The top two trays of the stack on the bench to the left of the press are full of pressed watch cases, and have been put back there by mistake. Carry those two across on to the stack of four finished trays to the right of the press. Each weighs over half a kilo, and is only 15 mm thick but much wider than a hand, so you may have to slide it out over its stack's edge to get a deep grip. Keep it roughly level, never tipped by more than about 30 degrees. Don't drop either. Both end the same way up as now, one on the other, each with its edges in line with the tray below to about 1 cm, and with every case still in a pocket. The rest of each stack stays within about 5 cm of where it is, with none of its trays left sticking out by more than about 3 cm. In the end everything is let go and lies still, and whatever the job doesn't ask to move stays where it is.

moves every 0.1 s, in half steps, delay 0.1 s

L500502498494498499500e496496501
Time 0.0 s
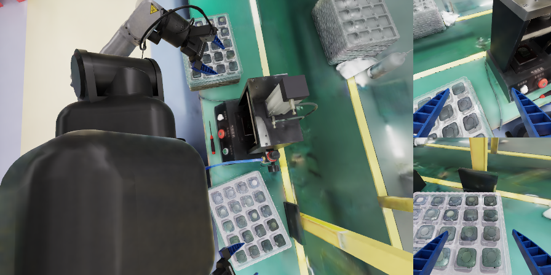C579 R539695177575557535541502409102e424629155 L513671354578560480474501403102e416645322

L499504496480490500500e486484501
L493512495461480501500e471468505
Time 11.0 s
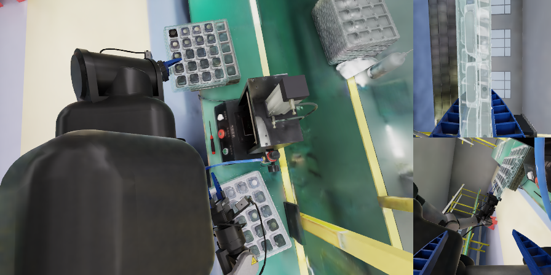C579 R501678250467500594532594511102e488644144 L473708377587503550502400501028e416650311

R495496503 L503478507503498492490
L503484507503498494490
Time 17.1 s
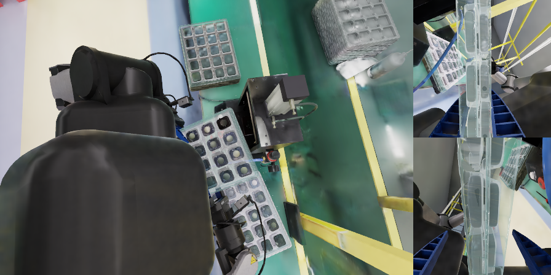C579 R500678251466500594532594511097e488644143 L485679277562490422469406487028e405637312

R500500500500500500460
R500500500500500500469
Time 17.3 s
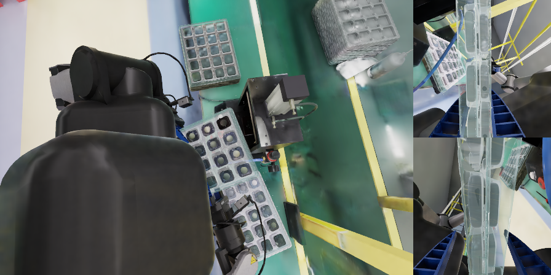C579 R500678251466500594532594511070e488644143 L485679277562490422469406487028e405637312

R500500502500500500460
R500500502500500500460
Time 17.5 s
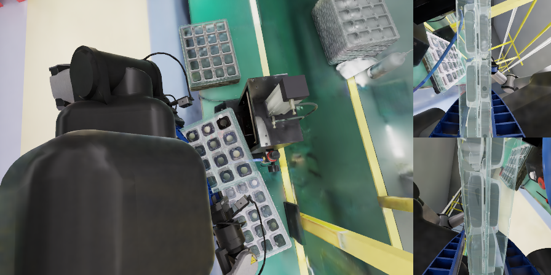C579 R500678251466500594532594511043e488644143 L485679277562490422469406488028e405637312

R498500502500500500464
R498498502500500500473
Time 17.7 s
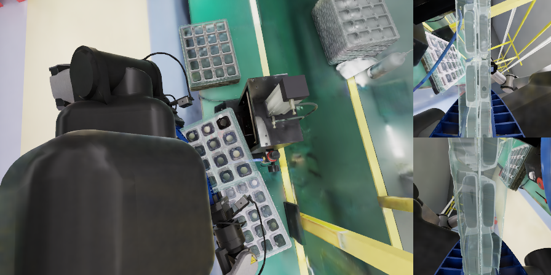C579 R501678251467500594532594511028e488644143 L485679277561490422469406488028e405637312

R498498502500500500473
R498498502500500500473
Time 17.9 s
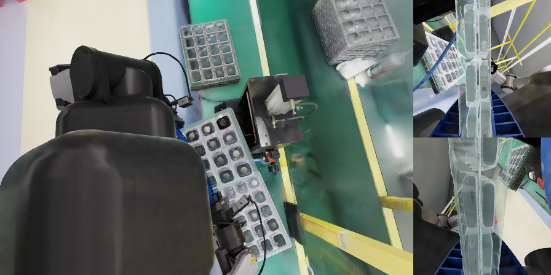C579 R500678251467500594532594511028e488643143 L485679277562489422469406488028e405637312

L500502500500500500540
L500502502500500500540
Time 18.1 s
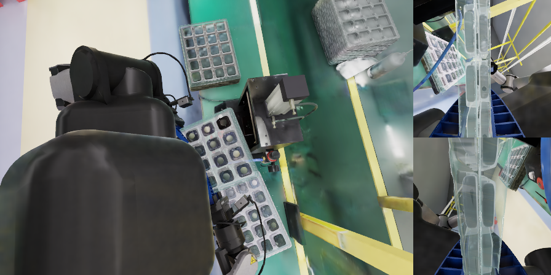C579 R500678251467501594532594510028e488643143 L485679277562489422469406488031e405637312

L498504502500500500540e500492520
R502492500 L496506501502500502540e498492520
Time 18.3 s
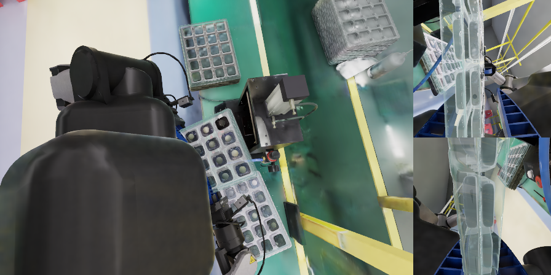C579 R500679251467502594532594510029e488643143 L485678277562488422468406489062e405637312

R502492502 L494508499501502504533
R502492502 L498504500502500502519
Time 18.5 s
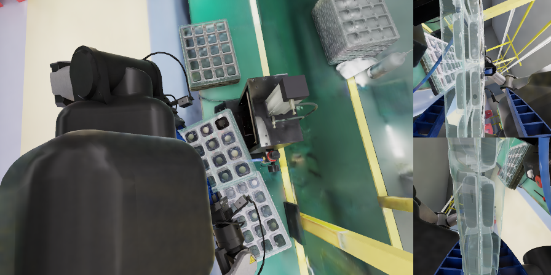C579 R500679251467502594532594510029e488643143 L485679277561489422468406489089e405637314

R502494500 L500500502500500500506
R502494500
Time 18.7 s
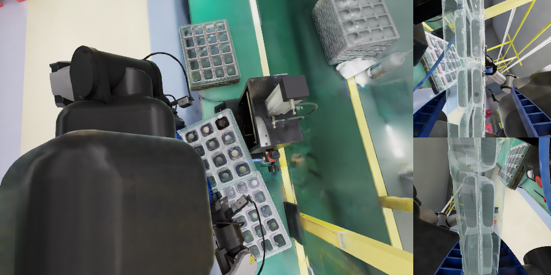C579 R500679251467501594532594510029e488643143 L485679277561489422469406488101e405637313

hold
hold
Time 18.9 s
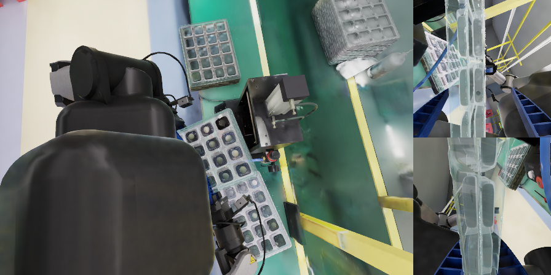C579 R500678251467501594532594510029e488643143 L485679277561489422469406488102e405637314

hold
hold
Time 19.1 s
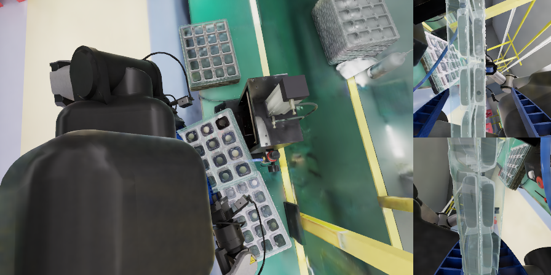C579 R500678251467501594532594510029e488643143 L485679277561489422469406488102e405637314

R499502492502502502490e494498497
R500506464501508506490e476490484
R499518425500518510490e452476463
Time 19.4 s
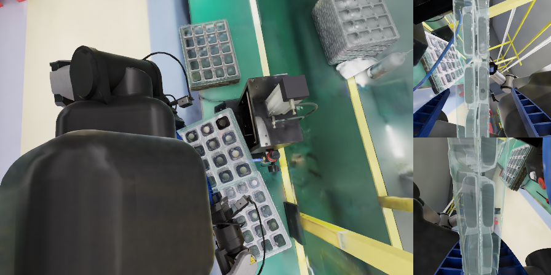C579 R500677250468499595531594512029e486643142 L485679277561489422469406488102e405636314

R498526388498528514490e432458447
R490524362495536517490e419440441
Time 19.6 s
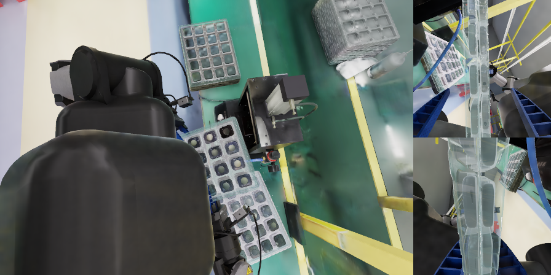C579 R501678241475497597529595510029e481640138 L485679277561489422469406489102e405636314

R484518341493540515490e415422440
R475510329490542510490e420408445
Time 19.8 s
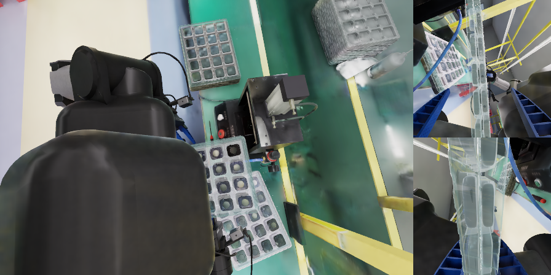C579 R500679227489496599525597506029e473634133 L485679277561489422469406489102e405636314

R471502328484540507490e433400454
R470492338481536503490e448398462
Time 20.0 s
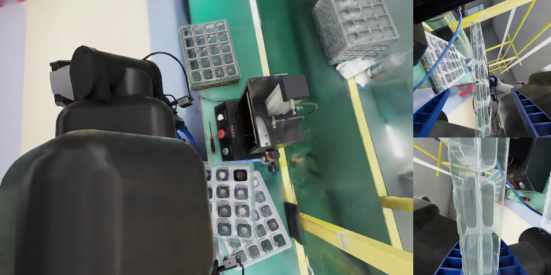C579 R499679210505499600523597500029e466624127 L485679277561489422469406489102e405636314

R473482355482530499490e464404473
R475480378482524499490e479418482
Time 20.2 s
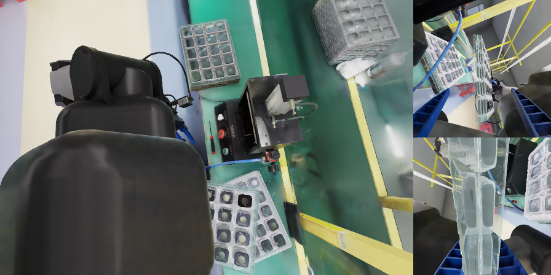C579 R498677195518504598523597491029e461615124 L485679277561489422469406489102e405636314

R478482409484516499490e490434488
R481490444488506500490e497460493
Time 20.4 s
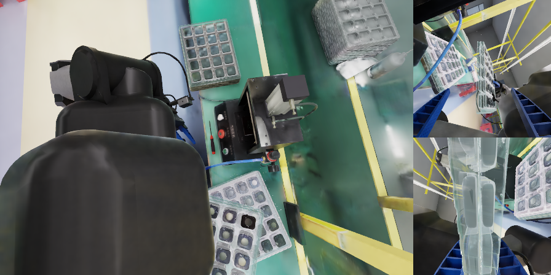C579 R497675184527510596523596484029e459607122 L485679277561489422469406489102e405636314

R486496477e498484498
R491500492
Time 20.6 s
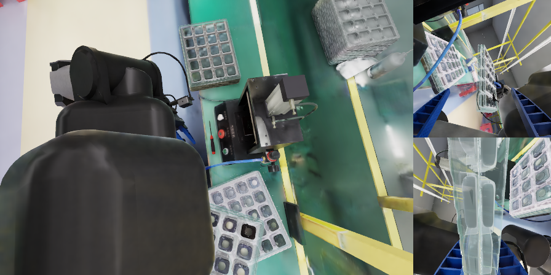C579 R496674179529513595523595480029e459604122 L485679277561489422469406489102e405636314

R492500497
R490500498
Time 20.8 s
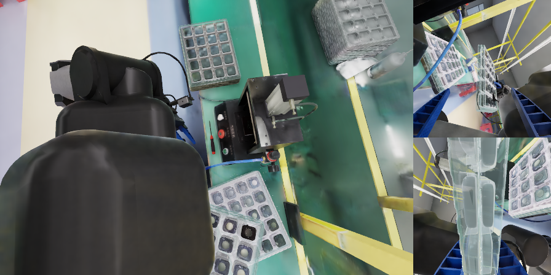C579 R496674179529513595523595480029e459604122 L485679277561489422469406489102e405636314

R490500498
R490500498
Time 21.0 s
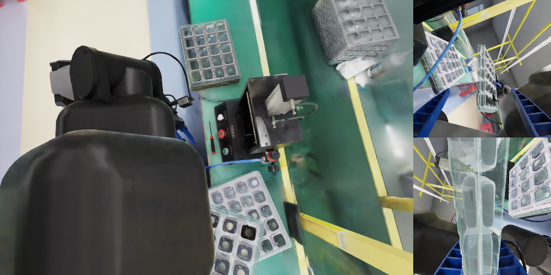C579 R495674179529513595523595480029e459604122 L485679277561489422469406489102e405636314

R494500499
R496500497
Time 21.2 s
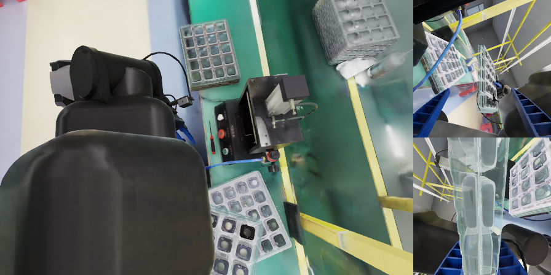C579 R495674179529513595523595480029e459603122 L485679277561489422469406489102e405636314

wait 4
R503504505502504500490e493508503
R512516514502510500490e481520507
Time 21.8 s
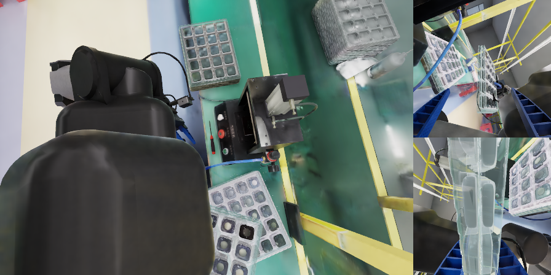C579 R495674179528513595523595480029e458604122 L485679277561489422469406489102e405636314

R524532527502520500490e465536516
R538546537504530501490e451550526
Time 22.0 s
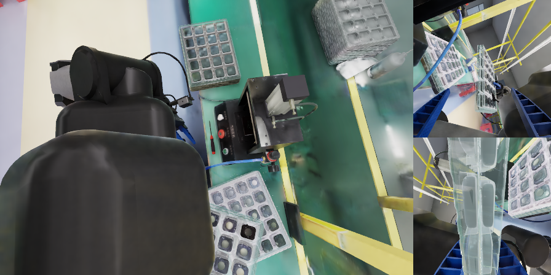C579 R496677180533513594522595479029e456606123 L485679277561489422469406489102e405636314

R549550547508538501490e441564536
R560554551508544503490e436570550
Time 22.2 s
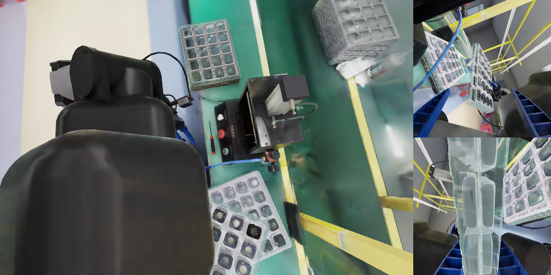C579 R500682184543512589519596478029e451611126 L485679277561489422469406489102e405636314

R570552553509550506490e432572561
R574550550513552508490e434574574
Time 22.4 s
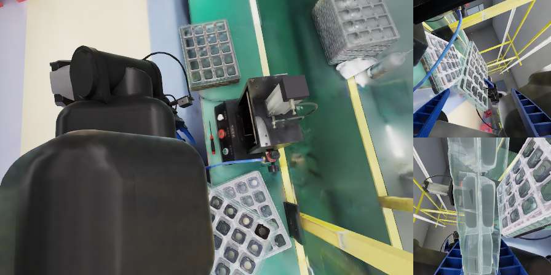C579 R506688189557512582513596477029e444618131 L485679277561489422469406489102e405636314

R577546544516552511490e441572583
R577540538516550513490e448566588
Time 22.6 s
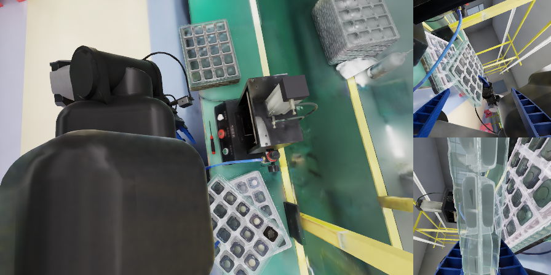C579 R513694193570511570505598479029e438626138 L485679277561489422469406489102e405636314

R572532531516546513490e456556590
R563524523516542511490e467546584
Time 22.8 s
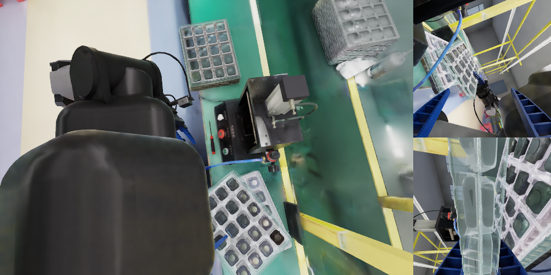C579 R520699196581512558497599484029e433632147 L485679277561489422469406489102e405636314

R552520517514534511490e477536573
R540514515511526508490e484526558
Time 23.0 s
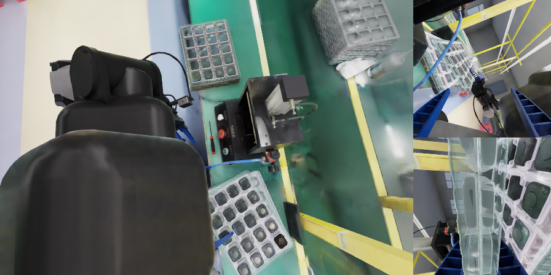C579 R526702198588513546490599490029e430636155 L485679277561489422469406489102e405636314

R525504510508516503490e492514535
R513498506504506501490e497506516
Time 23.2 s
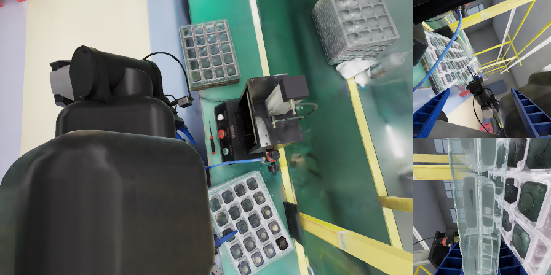C579 R529704199591515540487599494029e428638160 L485679277561489422469406489102e405636314

R507496505
R505494505
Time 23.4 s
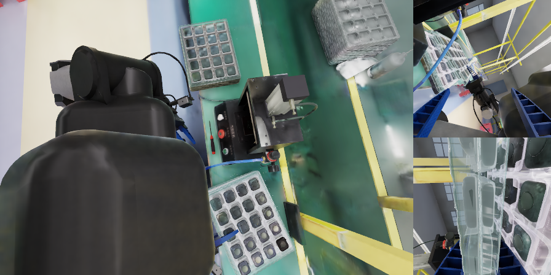C579 R529704199591515539486599495029e428639161 L485679277561489422469406489102e405636314

R505494505
R505494505
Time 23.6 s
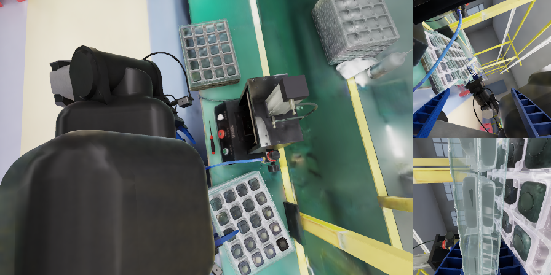C579 R529704199591515538486599495029e428639161 L485679277561489422469406489102e405636314

R503496505
R502496502
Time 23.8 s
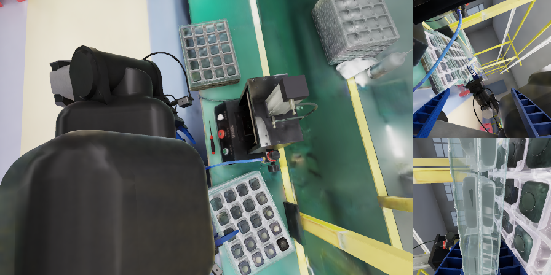C579 R530704199591515538486599495029e428639162 L485679277561489422469406489102e405636314

hold
hold
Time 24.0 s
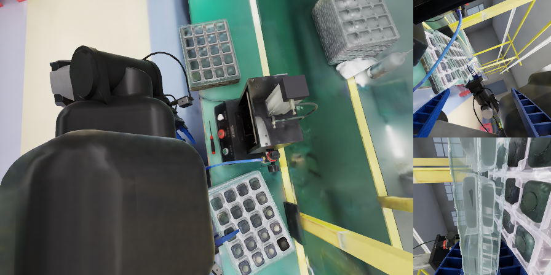C579 R530703200591514539487599495029e428639162 L485679277561489422469406489102e405636314

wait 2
R500508502500502500490
R499516504500504500490
R499518504
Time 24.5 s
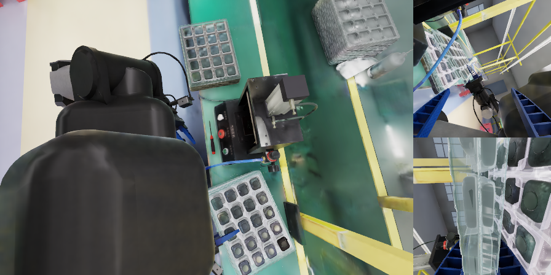C579 R530705200592514537486599495029e428640163 L485679277561489422469406489102e405636314

R500512502
R500506502500500500518
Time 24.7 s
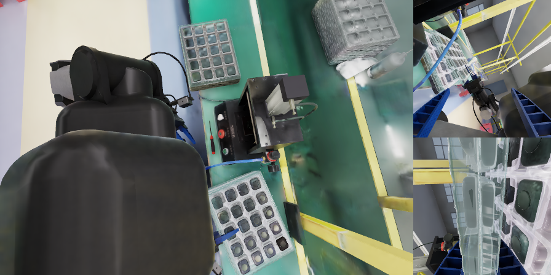C579 R530706200592515537486599495029e429641164 L485679277561489422469406489102e405636314

R498504502500500500518
R496506501494500513518
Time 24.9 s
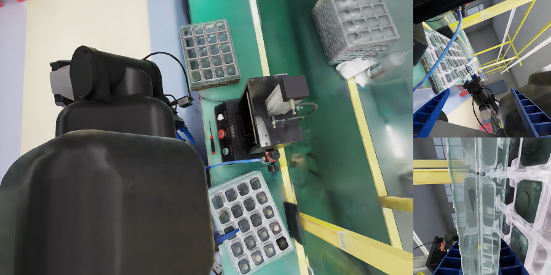C579 R530705200592514537487599496038e429641164 L485679277561489422469406489102e405636314

R496514499487502526505
R483510495490500521500
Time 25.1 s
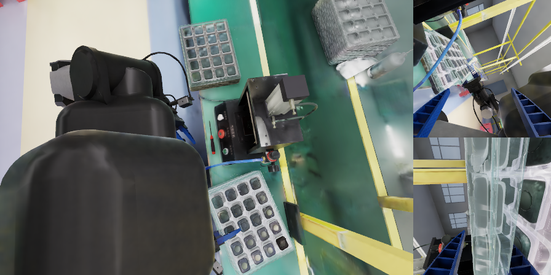C579 R531706200591520536482598493049e427639163 L485679277561489422469406489102e405636314

R469510490496500511500
R466518488496500509500
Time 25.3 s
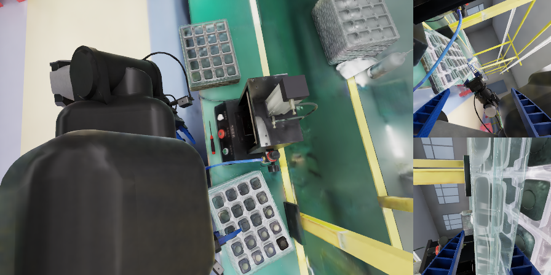C579 R529705200590525535477597491051e425636162 L485679277561489422469406489102e405636314

R468516488497500508500
R468516488497500508500
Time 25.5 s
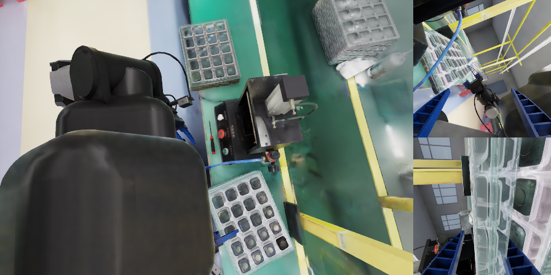C579 R528705199590526535476597491051e424635162 L485679277561489422469406489102e405636314

R468516488497500508500
R475514490497500506500
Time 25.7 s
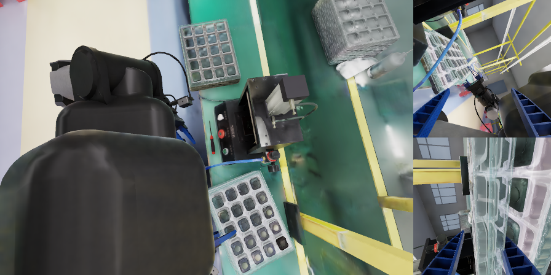C579 R525706198590527535474596490051e423633161 L485679277561489422469406489102e405636314

R477516490
R477520490
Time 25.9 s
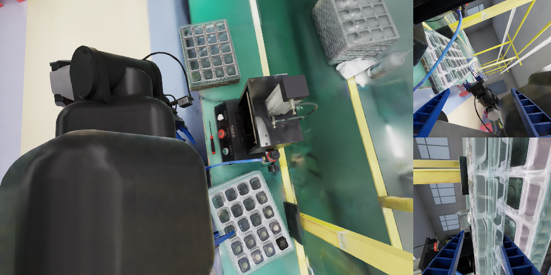C579 R524705198590527535475596490051e422632161 L485679277561489422469406489102e405636314

R474524487
R477520490
